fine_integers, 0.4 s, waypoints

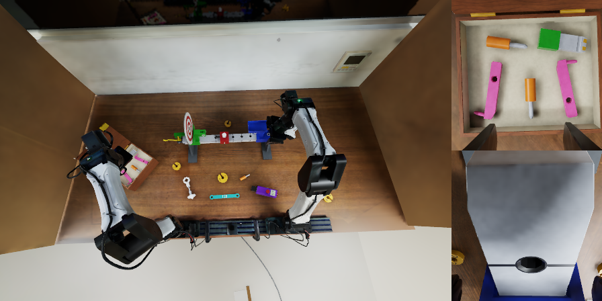R 391 -176 150, 0 35 -94, -100 2 0, 78. L 270 452 196, 25 33 -91, 80 -59 0, 40. Camera 40 22 909, 35 0 -94, -3 -100 -1
39088,-17626,14980,-20065,20458,3695,7772,26974,45242,19626,-25847,-13046,-5611,4008

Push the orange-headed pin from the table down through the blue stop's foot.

37674,-19896,19445,-20738,19793,3648,7860,26956,45261,19644,-25846,-13047,-5610,3989
